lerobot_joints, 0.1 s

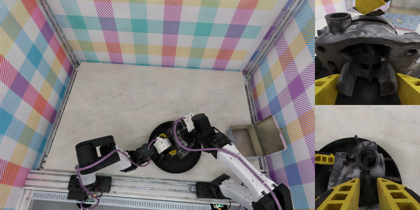R joints 32 62 43 -33 -4 1, 248 -137 140, 48 38 -79, 56 -83 -6, 22. L joints -65 107 26 62 -9 -2, 201 -70 67, 53 -79 -32, -83 -55 -2, 75. Camera -90 -10 1000, 48 1 -88, 5 -100 1
{"right_j1.pos": 32.0, "right_j2.pos": 62.4, "right_j3.pos": 42.7, "right_j4.pos": -32.6, "right_j5.pos": -4.3, "right_j6.pos": 0.6, "right_grip.pos": 24, "left_j1.pos": -65.4, "left_j2.pos": 107.3, "left_j3.pos": 26.5, "left_j4.pos": 62.3, "left_j5.pos": -8.9, "left_j6.pos": -1.5, "left_grip.pos": 81}

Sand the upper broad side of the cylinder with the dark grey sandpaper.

{"right_j1.pos": 40.6, "right_j2.pos": 61.3, "right_j3.pos": 40.8, "right_j4.pos": -31.3, "right_j5.pos": 1.8, "right_j6.pos": 7.4, "right_grip.pos": 18, "left_j1.pos": -65.4, "left_j2.pos": 107.3, "left_j3.pos": 26.5, "left_j4.pos": 62.3, "left_j5.pos": -8.9, "left_j6.pos": -1.5, "left_grip.pos": 75}
